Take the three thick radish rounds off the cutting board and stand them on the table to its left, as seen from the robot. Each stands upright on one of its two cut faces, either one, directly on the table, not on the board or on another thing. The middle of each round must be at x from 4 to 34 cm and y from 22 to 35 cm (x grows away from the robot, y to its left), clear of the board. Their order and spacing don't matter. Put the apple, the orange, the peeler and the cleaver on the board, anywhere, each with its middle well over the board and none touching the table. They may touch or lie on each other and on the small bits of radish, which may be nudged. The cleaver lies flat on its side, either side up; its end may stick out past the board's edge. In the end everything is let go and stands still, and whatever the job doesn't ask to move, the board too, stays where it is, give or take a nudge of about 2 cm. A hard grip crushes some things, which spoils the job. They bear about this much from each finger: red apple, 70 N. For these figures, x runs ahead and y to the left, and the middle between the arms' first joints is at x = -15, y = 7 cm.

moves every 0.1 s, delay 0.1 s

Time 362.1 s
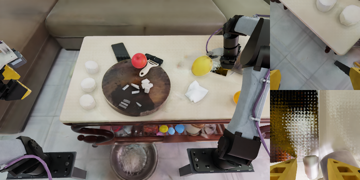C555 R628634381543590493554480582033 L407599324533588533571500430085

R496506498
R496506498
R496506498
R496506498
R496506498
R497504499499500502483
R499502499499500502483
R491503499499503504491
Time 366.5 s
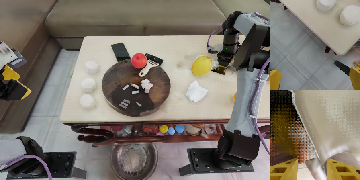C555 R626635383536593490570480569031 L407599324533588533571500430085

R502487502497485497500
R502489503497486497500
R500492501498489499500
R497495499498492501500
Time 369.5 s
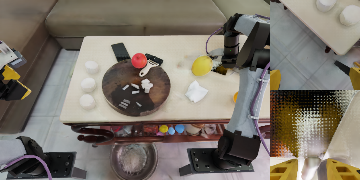C555 R628635381539591488543493590031 L407599324533588533571500430085

R499491500
R499491500
R499491500
R499491500
R498491500
R498491500
R498491500
R499491500
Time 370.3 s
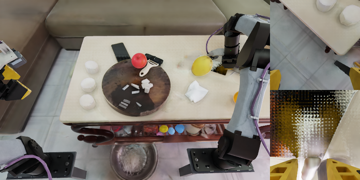C555 R628635381538592489544493590031 L407599324533588533571500430085

R498491500
R498491501
R499491501
R499491502
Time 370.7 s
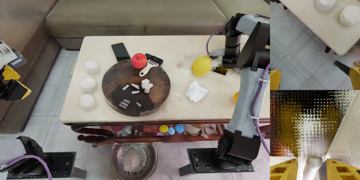C555 R628635380536592488544494590031 L407599324533588533571500430085

R500492503
R500492503
R500492503
R500493504502499498500
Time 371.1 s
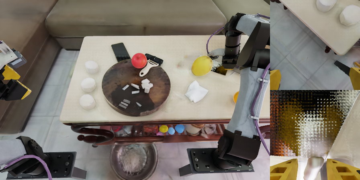C555 R627635380535593488544495590031 L407599324533588533571500430085

R501494504502499498500
R501494504502499498500
R501496503
R501498503
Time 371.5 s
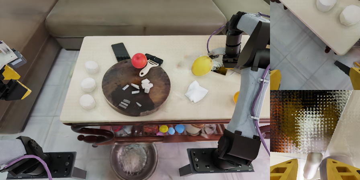C555 R627633380536593489544494589031 L407599324533588533571500430085

R502500502
R502501502
R502501502
R503502501
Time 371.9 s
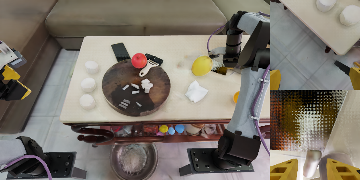C555 R628633380536593489544493589031 L407599324533588533571500430085

R504504500
R504506500
R503509500
R501510499
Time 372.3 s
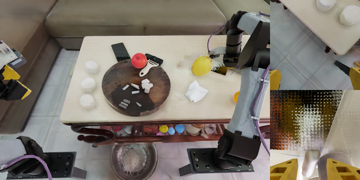C555 R628633381537592490544493590031 L407599324533588533571500430085

R501511498
R501508499
R501506500
R501505500
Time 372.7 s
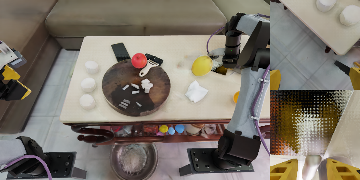C555 R628634381537592490543493590031 L407599324533588533571500430085

R501505499
R501505499
R501505499
R501504499
R501503499
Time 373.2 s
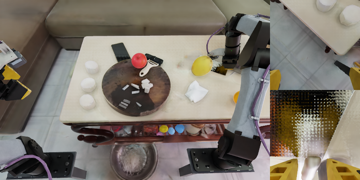C555 R628635381537592490543492590031 L407599324533588533571500430085

R501503499
R501503499
R501503499
R501503499
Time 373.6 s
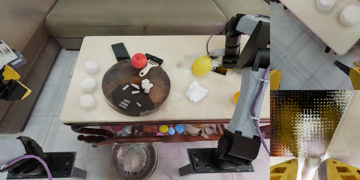C555 R628635381537592490543492590031 L407599324533588533571500430085

R501502499
R500502499
R501502499
R500502499
R500502499
R499505500497500501500
R498507500495499502500
R498509500495499502500
R497514497494499503500
R495519492492499503500
R495518491492499503500
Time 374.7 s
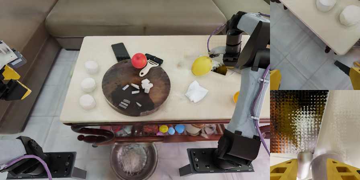C555 R629633383538592493543489590031 L407599324533588533571500430085

R495516492493499503500
R495516492493499503500
R495516492493499503500
R495515492493499503500
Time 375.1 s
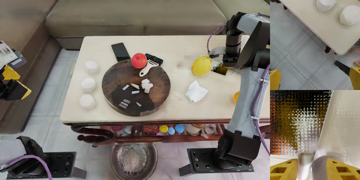C555 R629634383538592492542490590031 L407599324533588533571500430085

R495514492494500503500
R495511494495500503500
R495511494495500503500
R495511494495500503500
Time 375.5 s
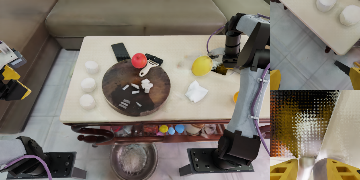C555 R629635382538592491542492590031 L407599324533588533571500430085

R496511494496500502500
R496510494496500502500
R496510494496500502500
R496510495497500502500
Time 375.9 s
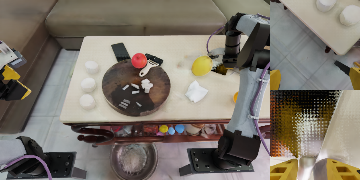C555 R629635382537592490542493590031 L407599324533588533571500430085

R497510496497500502500
R497509496497500502500
R497509496497500502500
R497509496
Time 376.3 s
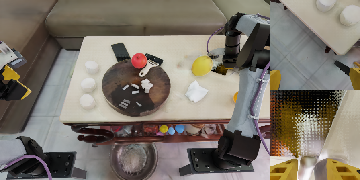C555 R629635382538592489542494591031 L407599324533588533571500430085

R497509496
R497509496
R497510496
R497509496
R497509496
R497509496
R497509496498500501468
R497509496498500501468
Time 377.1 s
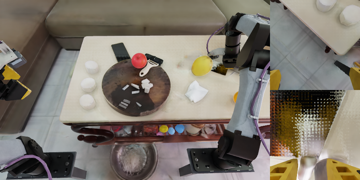C555 R629635381537592487542496591013 L407599324533588533571500430085

R498510500500500501487
R498509503
R498509503
R499508503
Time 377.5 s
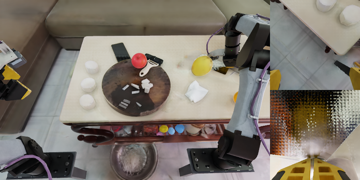C555 R628635380537592486542497591000 L407599324533588533571500430085

R499509503
R498509503
R498509503
R498509503
R498509503
R498509503
R499509503
R498509503
R498509503
R499509503
R499508503
R499509503
R498509503
R493495507505502502500
R487481512508504503500
R483475519515508503500
R482470526522511503500
R480464530528514503500
R476458536534516505500
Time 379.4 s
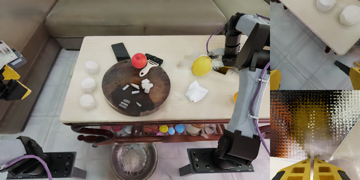C555 R626635380534593488550493587000 L407599324533588533571500430085

R473454540538517507500
R475450543540517508500
R478448542540517510500
R481446541539517512500
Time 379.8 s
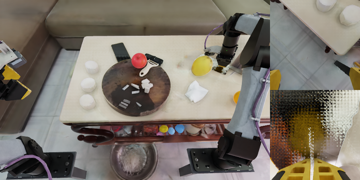C555 R619635383524597499562486577000 L407599324533588533571500430085

R482449541537515516500
R483452540535513519500
R483456540533511521500
R487458537532511522500
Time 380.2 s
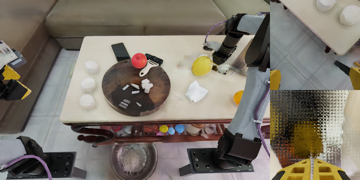C555 R612635387508599513574486566000 L407599324533588533571500430085

R490456535532512521500
R490455534531512521500
R494461529527511519500
R498466524523509517500
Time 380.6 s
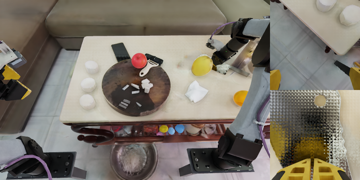C555 R609636389488596527584495554000 L407599324533588533571500430085

R501470523520507513500
R502473522517505510500
R501482524515503504500
R499491526513502501500
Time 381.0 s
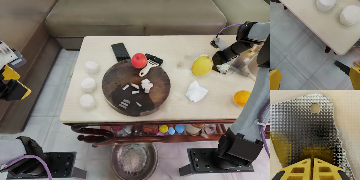C555 R608635390477591535588504548000 L407599324533588533571500430085

R497498529512502499500
R496506530511501499500
R493506533509502499500
R489507536506501498500
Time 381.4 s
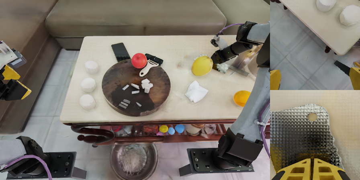C555 R608635395475587542588502547000 L407599324533588533571500430085

R485507537504501498500
R482507534503501498500
R482506530502502498500
R483506528501503499500
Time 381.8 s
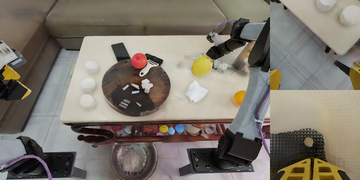C555 R604636405475585546588500548000 L407599324533588533571500430085

R483505528502503499500
R483504528502503500500
R483504524502502500500
R484503522502502500500
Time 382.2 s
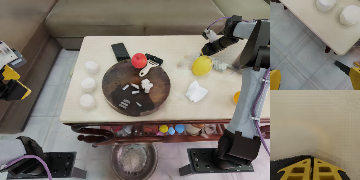C555 R601636412475583549588499548000 L407599324533588533571500430085

R488503514
R492503508
R495501505
R496501504
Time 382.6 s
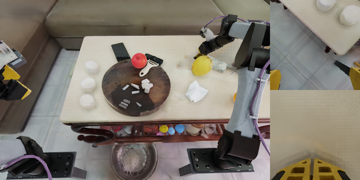C555 R599637416474583550588499548000 L407599324533588533571500430085

R495501504
R495501504
R496501504
R496501503
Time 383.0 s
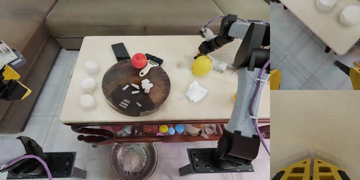C555 R598637416475583550588499547000 L407599324533588533571500430085

R497501502
R498501501
hold
hold
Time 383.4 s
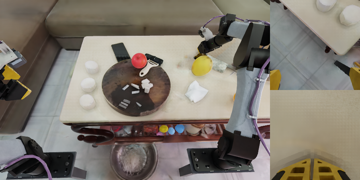C555 R598637417476583550589498546000 L407599324533588533571500430085

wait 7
R501493495498500499500
R502484489496500498500
R507474484497500495500
R513464480498500493500
R522459471499500489500
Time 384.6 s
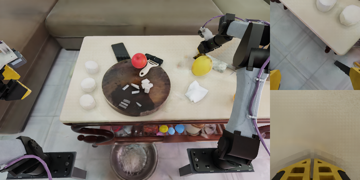C555 R598637416477585548589498545000 L407599324533588533571500430085

R530454465500500484500
R539454457500499481500
R548453455500499479500
R555454454501500478500
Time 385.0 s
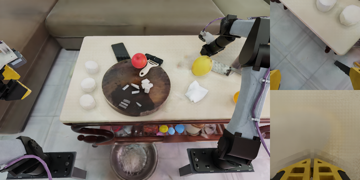C555 R600637404486591539588494547000 L407599324533588533571500430085

R557456454502501477500
R550459452500500478500
R543462451499499479500
R540462464501498482500
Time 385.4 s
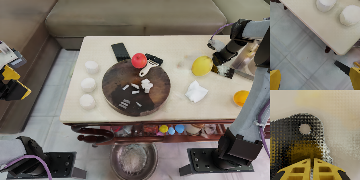C555 R613636384503596527587484547000 L407599324533588533571500430085

R540462475504498484500
R536469489506499488500
R530476495506499491500
R523483500508499493500
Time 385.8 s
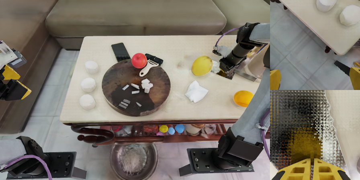C555 R619636376510597522585480549000 L407599324533588533571500430085

R519490501508499494500
R518497502508499495500
R518503502507500495500
R518506502506500496500
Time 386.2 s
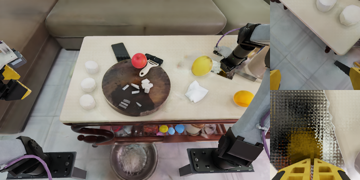C555 R620636376512596524584477549000 L407599324533588533571500430085

R516510500505500496500
R514511498503500497500
R512511497
R508511498500500500500
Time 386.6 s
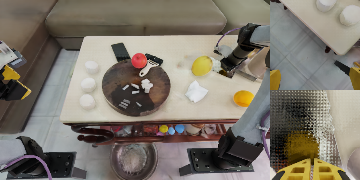C555 R621636379515595528584473548000 L407599324533588533571500430085

R505511500499500501500
R501511506498500503500
R500500500500500500500
R500500500
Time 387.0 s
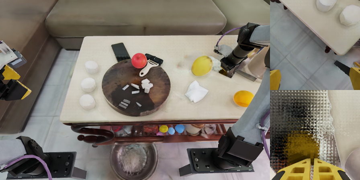C555 R622636380515595529584472547000 L407599324533588533571500430085

R498501494
R498501494
R499501494
R499501494
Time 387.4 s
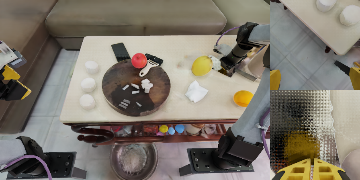C555 R622636381517594528583471547000 L407599324533588533571500430085

R499501494
R498489490498499502500
R498477486497499502500
R501469483496499501500
R504461482497498499500
R515455489503498495500
R526450497510497491500
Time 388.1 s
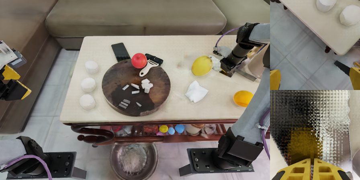C555 R621636376514597520584477550000 L407599324533588533571500430085

R531453493512496489500
R536457485512497489500
R535466483511497490500
R534472489512497490500
